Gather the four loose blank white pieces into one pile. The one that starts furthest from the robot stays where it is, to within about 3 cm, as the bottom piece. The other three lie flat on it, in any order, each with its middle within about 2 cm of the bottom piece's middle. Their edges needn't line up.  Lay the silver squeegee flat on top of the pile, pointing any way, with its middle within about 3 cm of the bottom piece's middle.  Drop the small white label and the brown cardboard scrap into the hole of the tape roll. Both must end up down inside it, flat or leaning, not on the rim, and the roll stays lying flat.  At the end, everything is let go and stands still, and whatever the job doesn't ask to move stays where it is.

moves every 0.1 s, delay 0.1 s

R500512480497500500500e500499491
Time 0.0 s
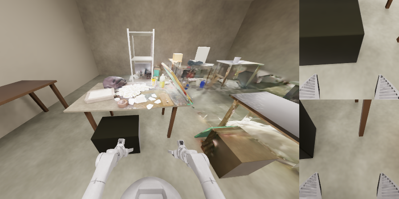C533 R561711350499586551600502499119e551607230 L445708353500584554600500501119e436607231 E500533

R500541425489500500500e500495469
R501570356479499499500e500488443
R501552389483499499500e500490457
R499548364480499500500e501484451
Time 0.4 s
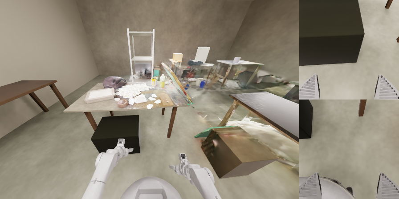C533 R562726319499593536600501499119e551604218 L445708354500584554600500501119e436607231 E500533

R499546325476499500500e501474438
R498533363481499500500e500479453
R498518385485499500500e500479462
R498510410488499500500e500482470
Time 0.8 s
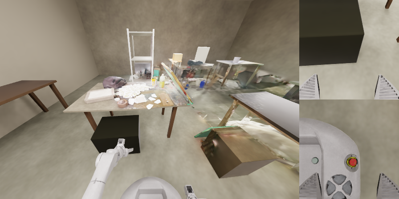C533 R563741268500599512600500500119e552597201 L445708354500584554600500501119e436607231 E500533

R498506439492500500500e500488481
R499501481
R499500496
hold
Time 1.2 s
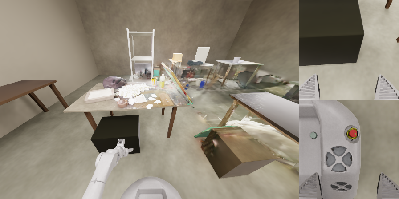C533 R563743249500600503600500500119e552594195 L445708354500584554600500501119e436607231 E500533

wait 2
L503496506501501500500e499500503
L511484522504504499500e495500510
L524465545508509498500e490500521
L536444564511514497500e485498533
L546425575514518498500e480495543
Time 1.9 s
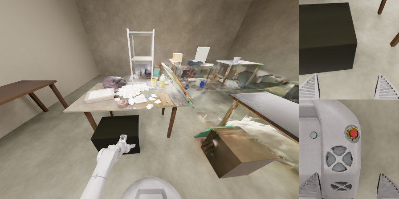C533 R562743248500600503600500500119e552594195 L452700364506581559600498493119e433606237 E500533

L555409579516521499500e475490551
L562398574517525500500e472484558
L565391563517528502500e469476562
L565391546516530504500e467468563
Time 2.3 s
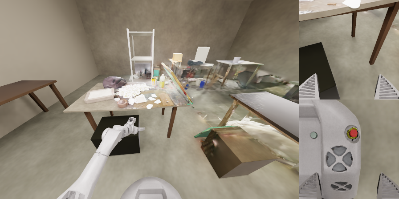C533 R562743249500600503600500500119e552594195 L478665391529567568592500461119e424602256 E500533

L560397527515531507500e466458562
L550409509513530511500e465449559
L536424494509529514500e465441554
L517440483506527517500e466433547
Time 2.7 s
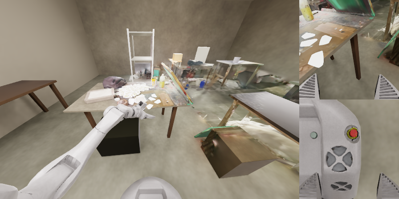C533 R562743249500600503600500500119e552594195 L504629397552560560565517426119e411585279 E500533

L496455477503524519500e466428537
L475469472500520521500e467425526
L456476470498515521500e469425514
L442480469496511521500e470427503
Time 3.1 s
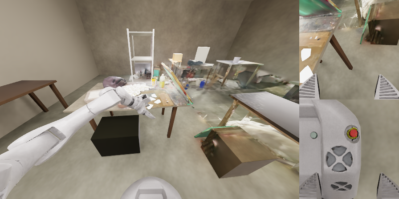C533 R562743249500600503600500500119e552593195 L503617383553574542531529409119e399559292 E500533

L432483468493507519500e473430494
L428482467491502517500e476436485
L428481466491499514500e478444479
L435480464491497511500e481452474
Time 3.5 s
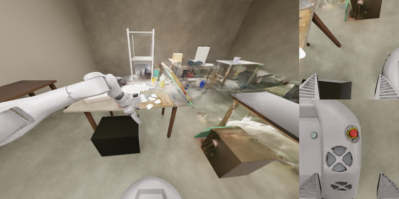C533 R562743249500600503600500500119e552593195 L479613366536590526515522403119e389534290 E500533

L441480464491496509500e484460471
L451480466492495506500e487468472
L462482469493495503500e489475473
L472486474494495502500e492482477
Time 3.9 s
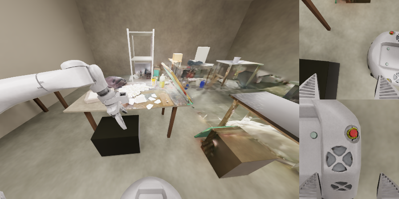C533 R562743249500600503600500500119e552593195 L458608350525596514517510402119e383520280 E500533

L481489481496496501500e495488484
L489492489498498501500e497493490
L495496495e499497495
L498498500
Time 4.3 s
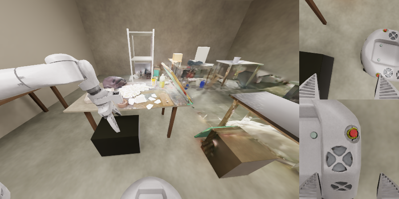C533 R562743249500600503600500500119e552593195 L452604343523597509521505402119e381515274 E500533

hold
hold
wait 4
E500615
E500615
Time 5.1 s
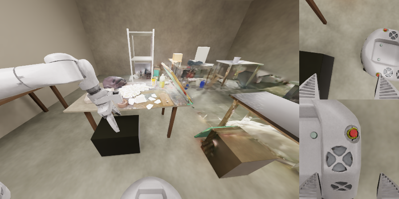C533 R562743249500600503600500500119e552593195 L452604343522597510521505402119e381515274 E500536

E500575
E500520
hold
hold
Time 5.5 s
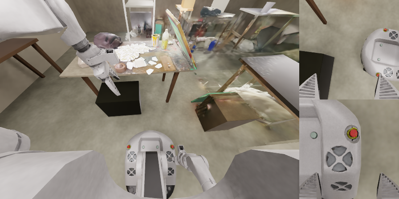C555 R564736248500600503600500500119e553587194 L453597343522597510521505402119e383508274 E500555

B504498501
B509496502
B513494503
B517492504
B520491504
B521490504
